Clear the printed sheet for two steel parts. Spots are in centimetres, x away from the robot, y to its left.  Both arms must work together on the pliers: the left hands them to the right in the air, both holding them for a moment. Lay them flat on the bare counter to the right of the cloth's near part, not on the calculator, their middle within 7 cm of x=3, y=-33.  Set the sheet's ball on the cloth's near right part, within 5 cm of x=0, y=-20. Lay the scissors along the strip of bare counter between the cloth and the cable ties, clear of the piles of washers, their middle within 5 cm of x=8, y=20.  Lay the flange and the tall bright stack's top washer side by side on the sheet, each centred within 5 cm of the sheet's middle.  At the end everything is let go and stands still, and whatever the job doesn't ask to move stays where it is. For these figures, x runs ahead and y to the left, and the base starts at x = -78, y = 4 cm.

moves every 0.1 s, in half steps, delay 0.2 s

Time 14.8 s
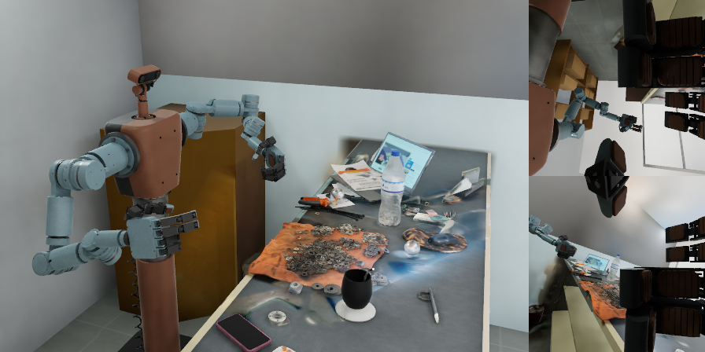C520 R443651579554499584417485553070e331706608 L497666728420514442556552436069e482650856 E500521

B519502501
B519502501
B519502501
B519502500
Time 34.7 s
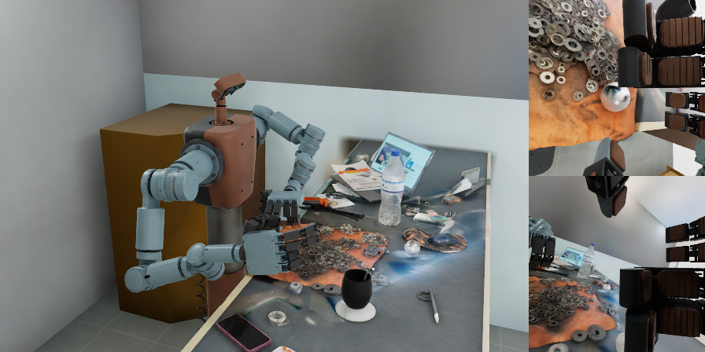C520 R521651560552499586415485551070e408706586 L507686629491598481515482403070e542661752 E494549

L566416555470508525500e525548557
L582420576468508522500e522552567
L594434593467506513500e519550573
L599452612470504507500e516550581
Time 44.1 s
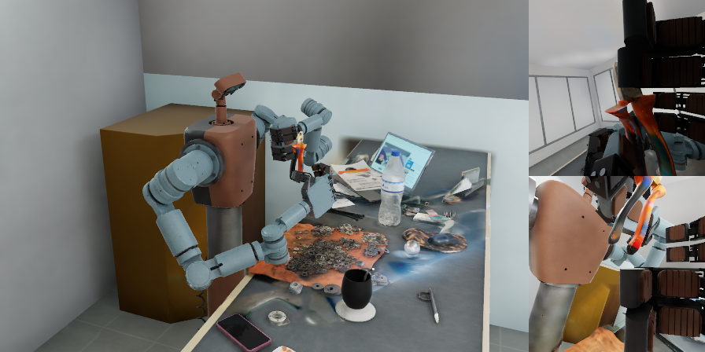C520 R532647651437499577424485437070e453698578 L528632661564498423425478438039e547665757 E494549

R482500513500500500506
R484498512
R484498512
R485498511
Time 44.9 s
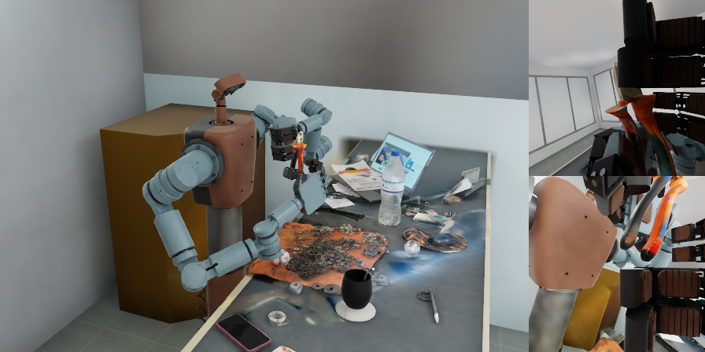C520 R526646656436499577424486437082e450699578 L528632661564498423425478438039e547665757 E494549

R493500508
R493500508
R494500507
R494498507
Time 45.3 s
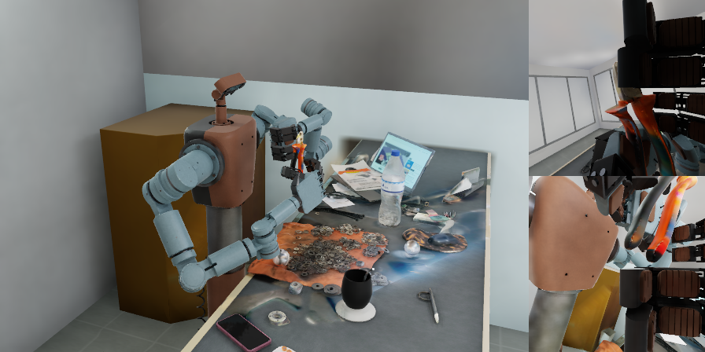C520 R524646658436499577424486437082e449699578 L528632661564498423425478438039e547665757 E494549

R495498504
R495500504
R495500504
R497498504
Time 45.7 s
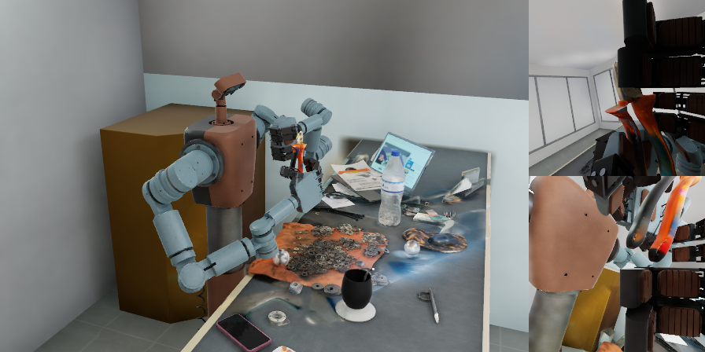C520 R524646659437499578423486437082e449699577 L527632661564498423425478438039e547665757 E494549

R499498503500500500476
R502500504500500500476
R504500503
R504500503
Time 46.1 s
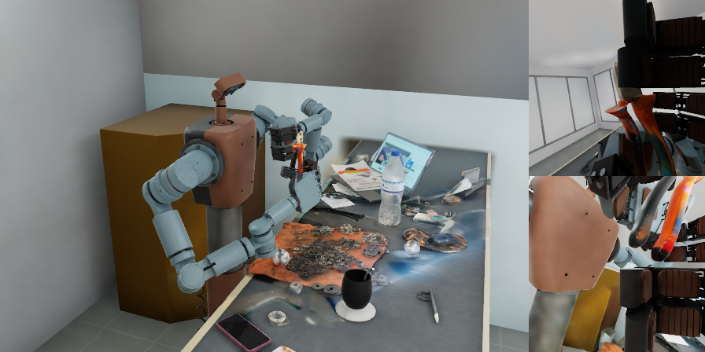C520 R523647659437499577424485437061e448699577 L527632661564498423425478438039e547665757 E494549

R504500503
R504500503500500500479
R504500503500500500479
R504500503
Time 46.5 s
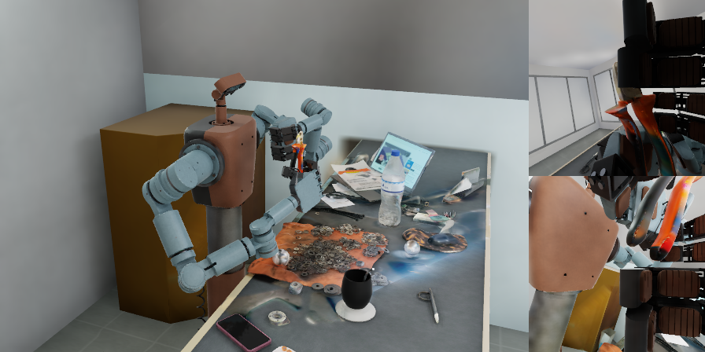C520 R524647660437499577424485437052e449699578 L527632661564498423425478438038e547665757 E494549

R504500503
R504500505
R504500503500500500482
R500500500500500500482
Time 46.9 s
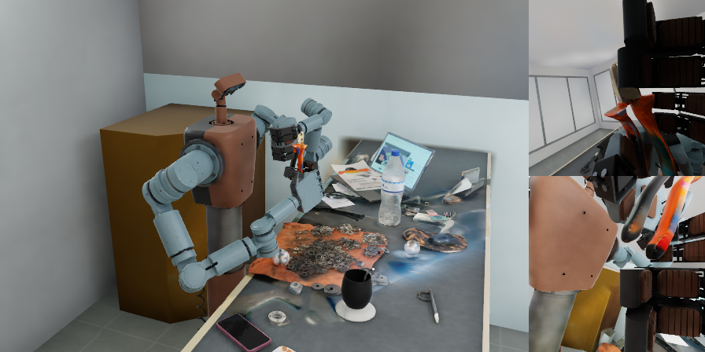C520 R524647661437499577424485437040e450699578 L528632661564498423425478438038e547665757 E494549

R500500500500500500490
R500500500500500500490
R500498500498500501490
hold
hold
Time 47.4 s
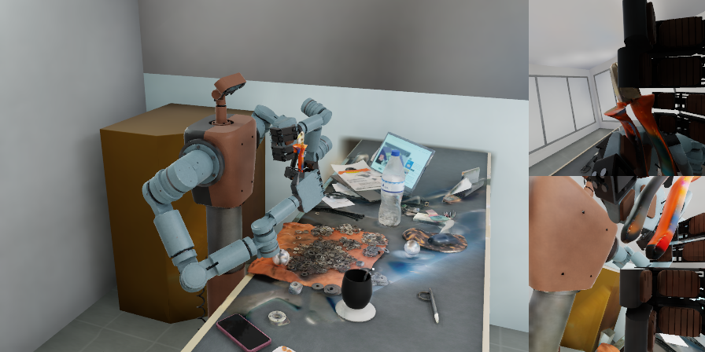C520 R525647661436498577424485437039e450699579 L528632661564498423425478438038e547665758 E494549

hold
hold
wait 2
L500498500500500500535
L500498500500500500535
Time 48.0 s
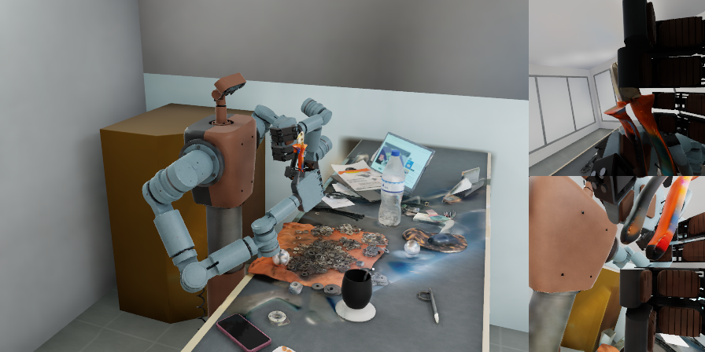C520 R525647661436498577424485437038e450699578 L528632661564498423425478438038e547665758 E494549

L500498500500500500519
hold
hold
hold
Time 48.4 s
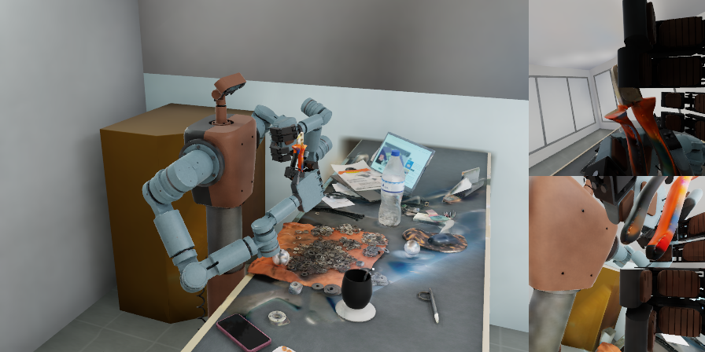C520 R525647662436499577424485437038e450699578 L528632661564498423425478438062e547665758 E494549

L494500505500500500518
L488500512500500500518
L489500514500500500508
L493500512e487514491
L492500511e483514488
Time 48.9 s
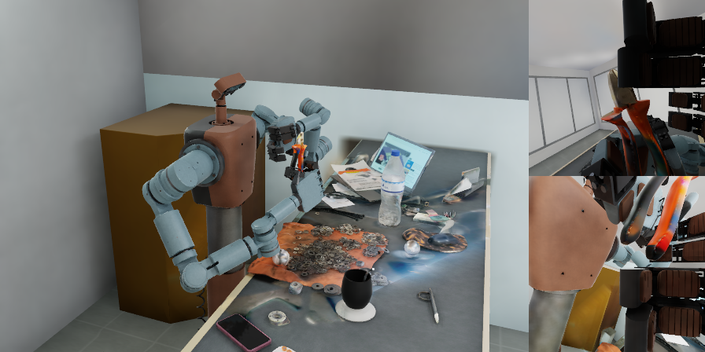C520 R525647662436499577424485437038e450699578 L526631663564497423425478438077e547666758 E494549

L491498509
L493500508
L493502508
L493500508
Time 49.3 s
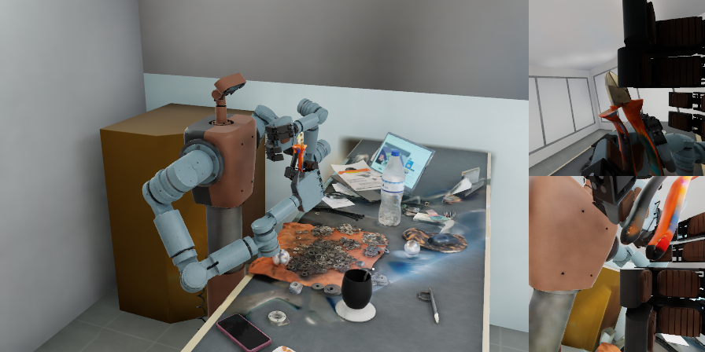C520 R525647662436499577424485437038e450699578 L524632665564497423424478438078e545668757 E494549

L494500507e489508490
L498500505e486508489
L495498504
L495498504
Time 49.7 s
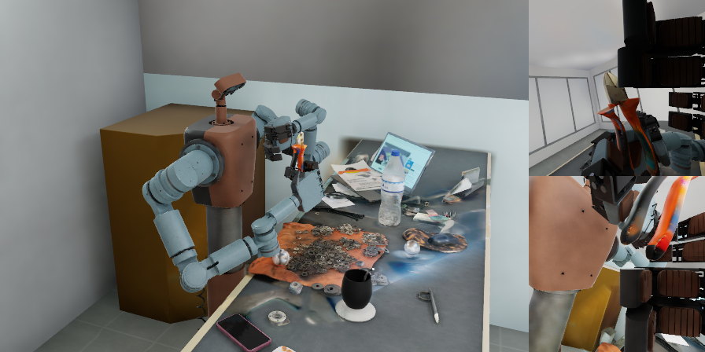C520 R525647662436499577424485437038e450699578 L523632667564497423425478438078e544670756 E494549

L495500504
L497500504
L497500504
L497500504
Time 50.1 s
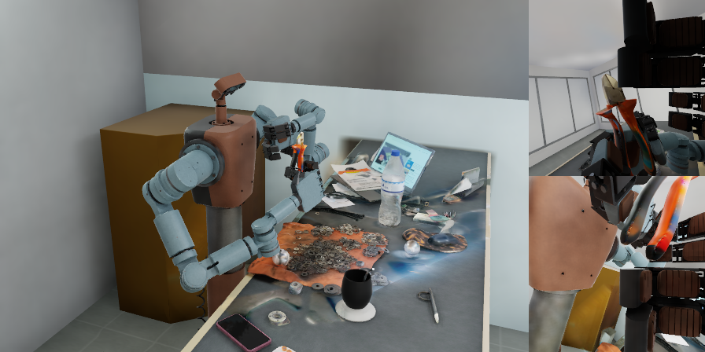C520 R525647662436499577424485437038e450699578 L522632668564497423424478438078e543670756 E494549

L497500504e489506492
L497500504e489506490
L495498504
L497500504
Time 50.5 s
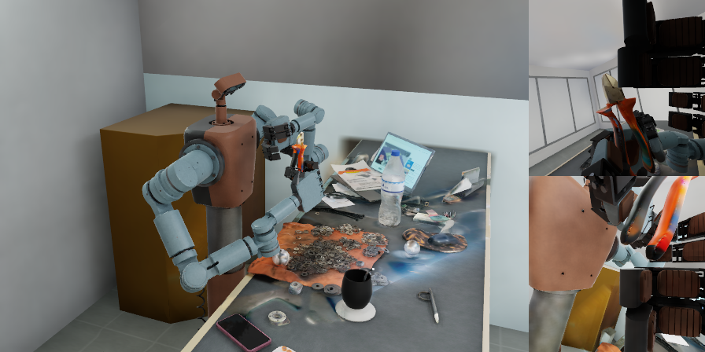C520 R525647662436499577424485437038e450699578 L521632668564497423425478438078e542671755 E494549

L497500504
L497500504
L497500504
L497500504
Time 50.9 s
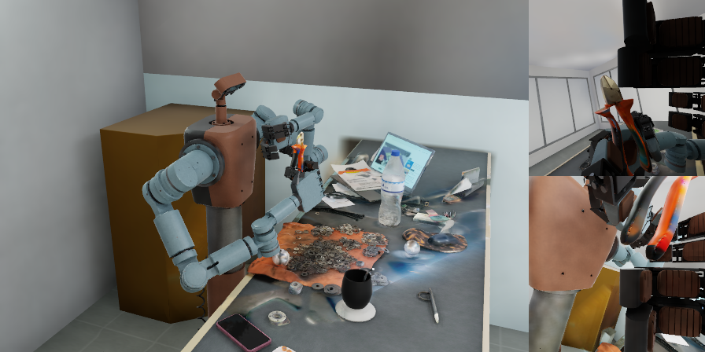C520 R525647662436499577424485437038e450699578 L521632669564497423425478438078e542672755 E494549

hold
hold
hold
hold
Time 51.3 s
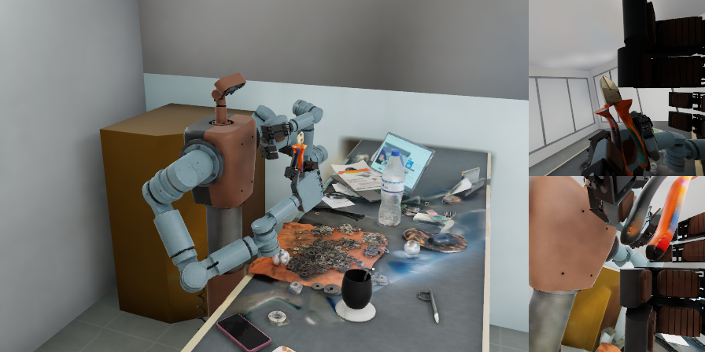C520 R525647662436499577424485437038e450699578 L520632670564497423425478438078e542672755 E494549

R502504499497502499490e498500501
R507520497491506500490e494496492
R515538491482512500490e488486475
R522556481472518497490e484474461
R527572468463522497490e477466451
R531582452459526497490e472456445
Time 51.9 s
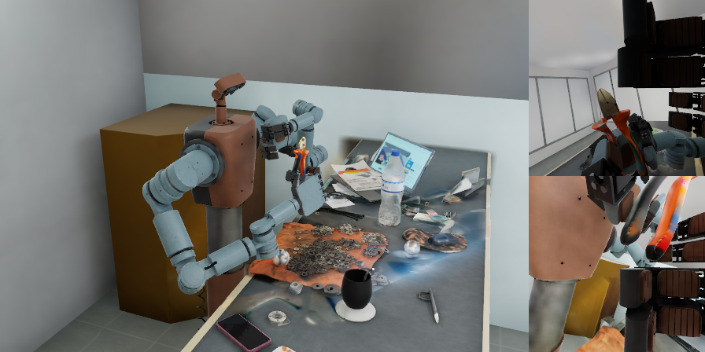C520 R527653660442508581420479444038e448697574 L520632670564497423425478438078e542672755 E494549

R533590434453530493490e463448440
R528592414449532491490e454440440
R521586393448532487490e446434441
R509580383448530487490e441428448
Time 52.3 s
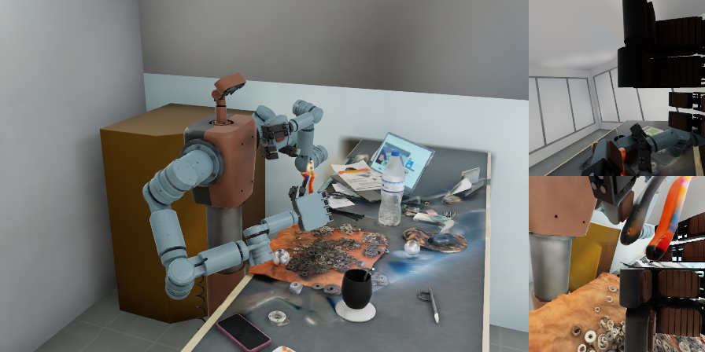C520 R534672648460537584409469471038e442687563 L520632670564497423425478438078e542672755 E494549

R501572369444530484490e431422457
R487560358441526481490e423418468
R469548362446522483490e418418476
R457536366448518483490e417416488
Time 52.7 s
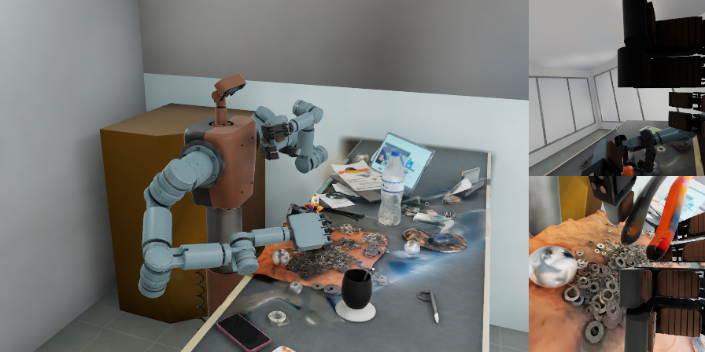C520 R535688622484572567403475504038e429671551 L520632670564497423425478438078e542672755 E494549

R443528374452512487490e415420498
R431524385453508489490e414424509
R421516398458506491490e416430519
R417512413463504495490e421436526
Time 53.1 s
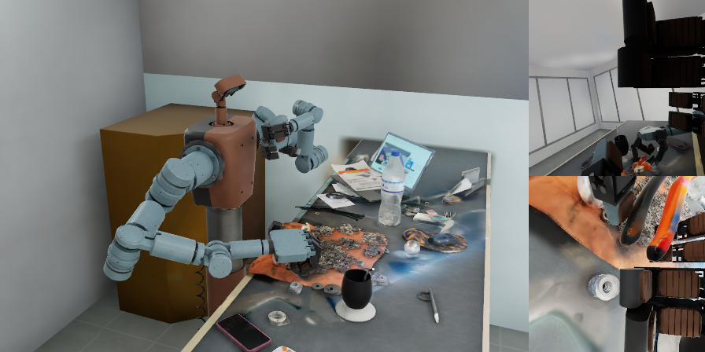C520 R525695595501593537402492521038e411654549 L520632670564497423425478438078e542672755 E494549

R415512432468500497490e432440530
R415518449474498501490e440446532
R421512460479500503490e445460534
R434508471486500502490e454470533
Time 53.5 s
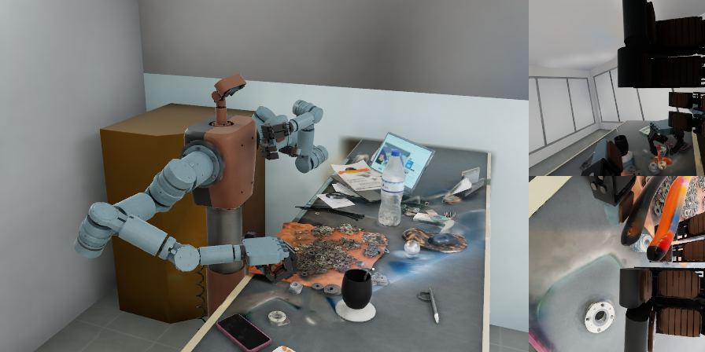C520 R507697579505599512402503522038e395641554 L520632670564497423425478438078e542672755 E494549

R443508478487498501490e464478528
R458506486492498502490e473486522
R477504493e485492511
R492502497e495496503
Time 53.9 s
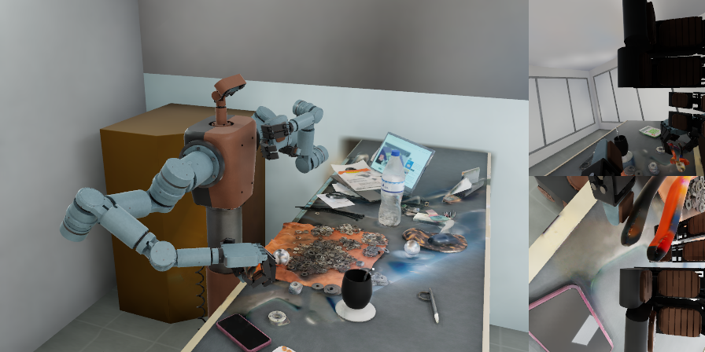C520 R493699573503600501402503521038e386635561 L520632670564497423424478438078e542672755 E494549

hold
hold
hold
hold
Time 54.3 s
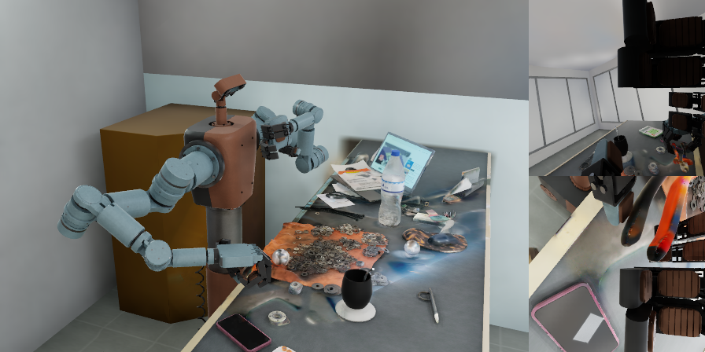C520 R491699573503600500402503520037e384634562 L520632669564497423424478438078e542672754 E494549

R499512498
R498524496
R496528495
R496528495
R496528497
R496528497
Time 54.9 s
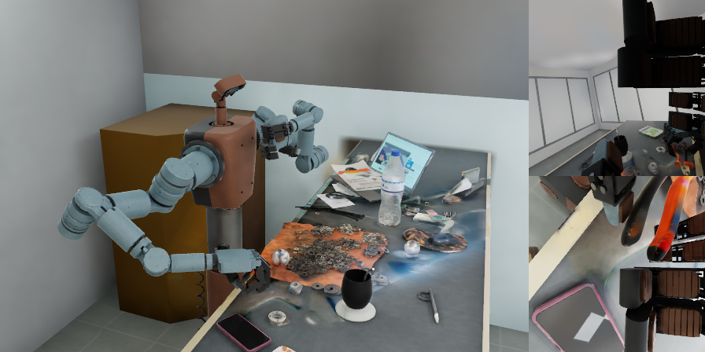C520 R490704571503600499402503521037e386635561 L520632670564497423424478438078e542672754 E494549

R499528498
R500528500
R500522500
R500508500498500501528e512496492
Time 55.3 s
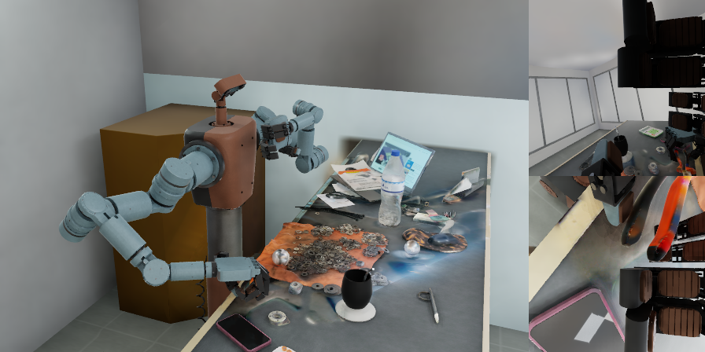C520 R489709571503600499402503521037e388638559 L520632670564497423424478438078e542672754 E494549

R500500500498500501528e507492497
R498502501501500502528
R500498500500500500516
R500486500500500500506
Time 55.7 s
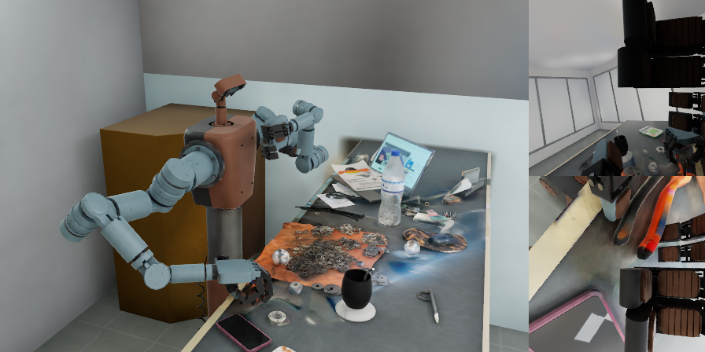C520 R490711571503600499402503521058e390638558 L520632670564497423424478438078e542672755 E494549

R500476500
R500478500
R500478500
R499476498
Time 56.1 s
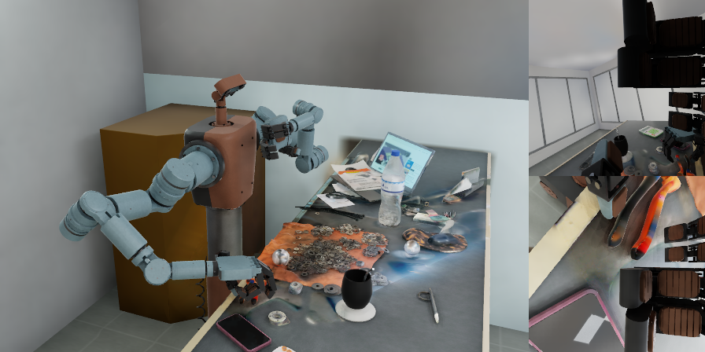C520 R490708571503600500402503521067e389636559 L520632670564497423424478438078e542672755 E494549

R499478498
R500478500
R500476500
R500478500
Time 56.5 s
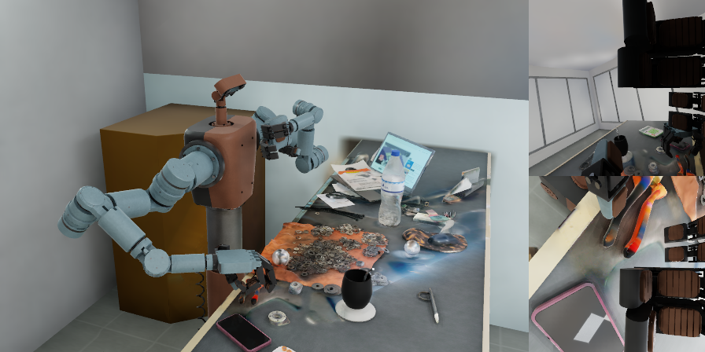C520 R490702571503600500402503521067e386634561 L520632670564497423424478438078e542672755 E494549

R499492498
R499500498
hold
hold
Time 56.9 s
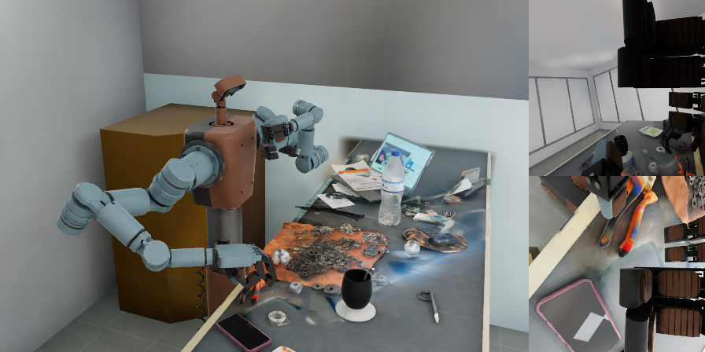C520 R490699571503600500402503521068e385632562 L520632670564497423424478438078e542672755 E494549

L510510502504500503500e503504505
L535536508511496510500e511512519
L567570519522490518500e521524539
L594602535531488528500e527532558
L611626558538484538500e530540577
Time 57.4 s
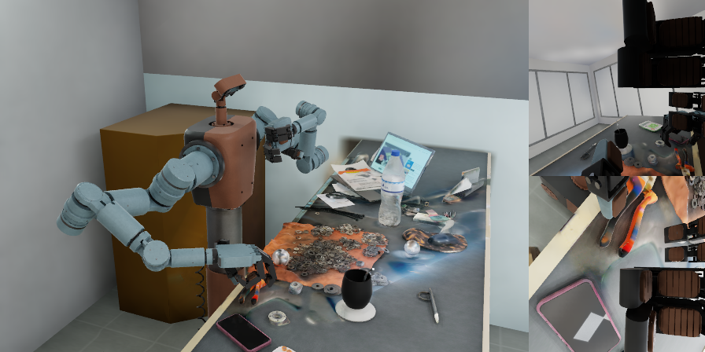C520 R490699571503600500402503521068e385632562 L525637671565506424427478436078e544674758 E494549

L620640585544480546500e528542593
L622648613544480552500e527540609
L613646637544478555500e521536623
L599632657540474556500e511530630
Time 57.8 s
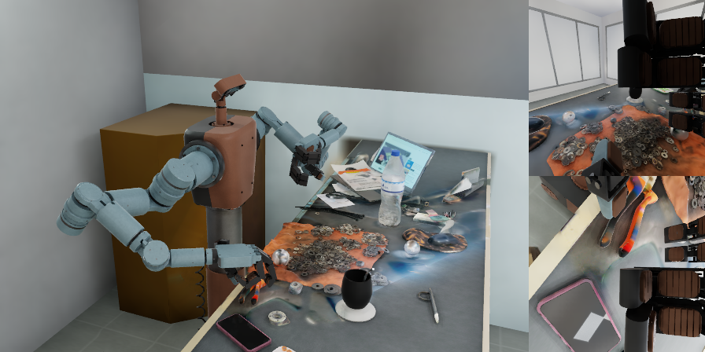C520 R490699571503600500402503521068e385632562 L549665686564547440442479421078e550682775 E494549

L585616674537472555500e502522634
L569594682532472553500e494508633
L555570682528472549500e487496628
L540548674523474544500e483486619
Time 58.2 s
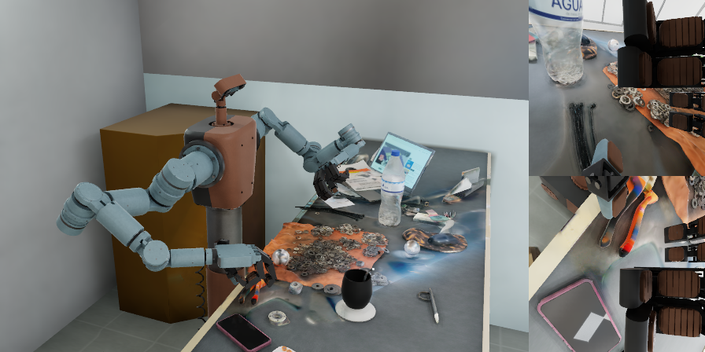C520 R490699571503600500402503521068e385632562 L568691720543585470466485407078e552687802 E494549

L527524655517476536500e481478604
L520510636514478529500e480476589
L513502607512482521500e482476566
L508496578507486514500e487480548
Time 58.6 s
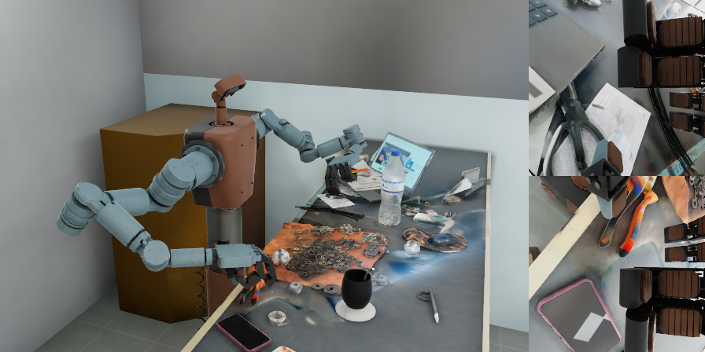C520 R490699571503600500402503521068e385632562 L576700756518598490488492401079e549684826 E494549

L504496547504492509500e491488528
L501500517e498494510
hold
hold
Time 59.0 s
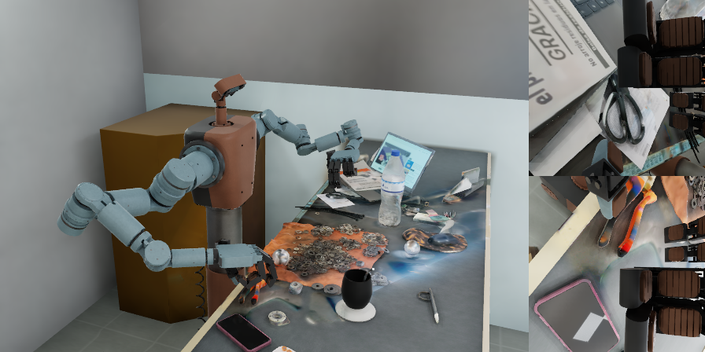C520 R491699571503600500402503520068e386632562 L577699771508600496497496400079e546680836 E494549

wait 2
L500514500
L498526501
L496518500
L496518500
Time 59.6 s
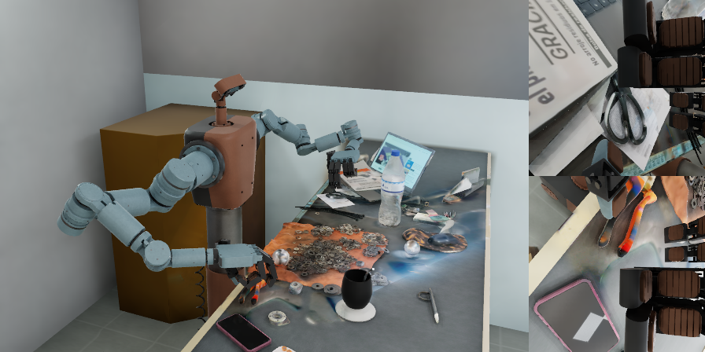C520 R491699571503600500402503520068e386632562 L577700771509600496498496400079e545680836 E494549

L496526500
L497520499
L500520500
L500526500
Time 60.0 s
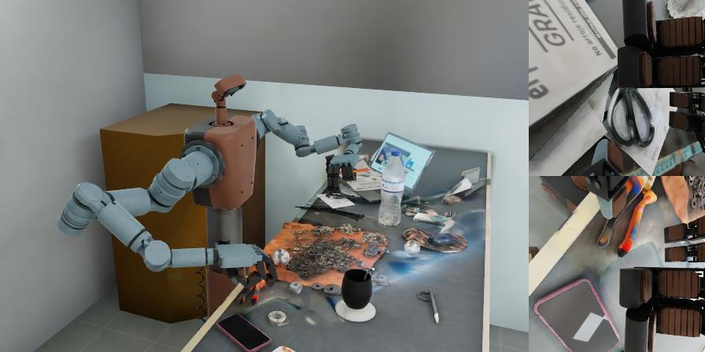C520 R491699571503600500402503520068e386632562 L576705771508600496498496400079e544682835 E494549

L498528501
L498520501
L498510496
L497506493
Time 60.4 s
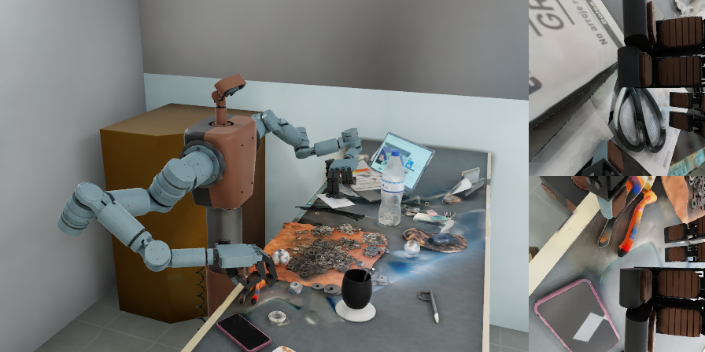C520 R491699571503600500402503520068e386632562 L576710771508600496498496400079e544684834 E494549

L496504495500500500493
L498504496500500500493
L499506498500500500472
L499506498500500500474
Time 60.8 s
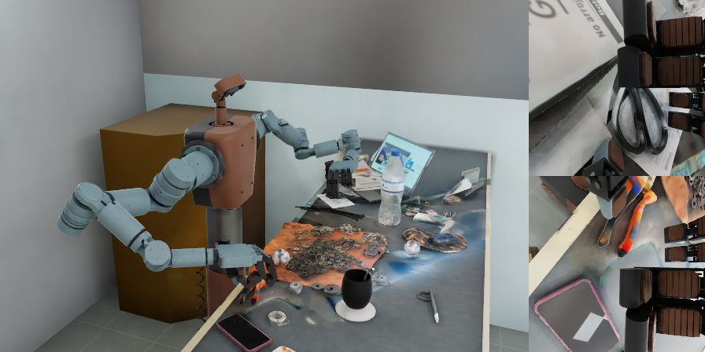C520 R491699571503600500402503520068e386632562 L576711770508600496497496400074e543684834 E494549

hold
hold
L500490500
L500480500
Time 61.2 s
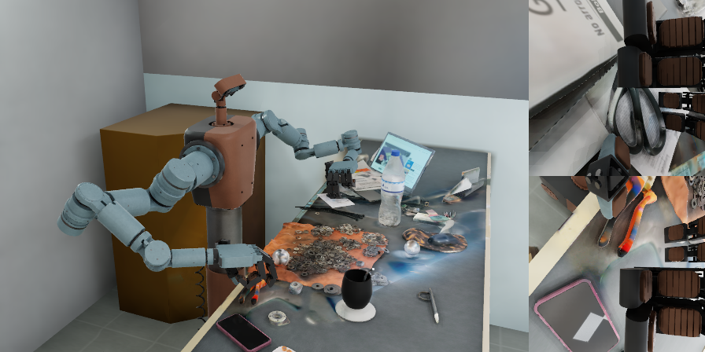C520 R491699571503600500402503520068e386632562 L576711770508600496497496400055e543685834 E494549

L487488501
L477498502
L472502502
L481502502
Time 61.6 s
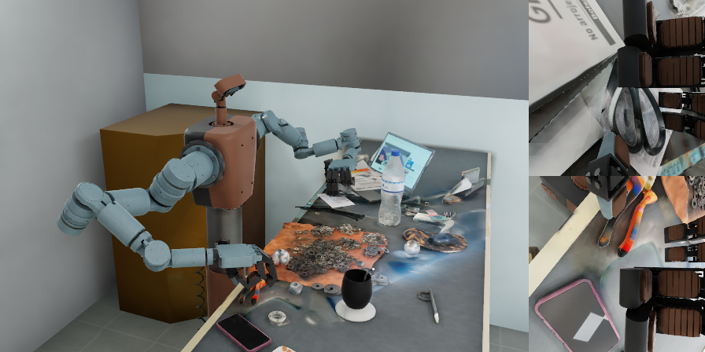C520 R491699571503600500402503520068e385632562 L574709770508600496497496400055e542684836 E494549

L481502502
L474500501
L470500503
L479502503
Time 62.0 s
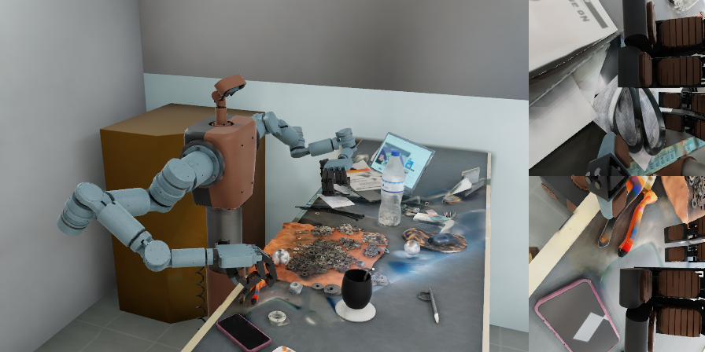C520 R491699571503600500402503520068e385632562 L569709770508600496497496400054e538685840 E494549

L481502502
L476500500
L475502503
L479502503
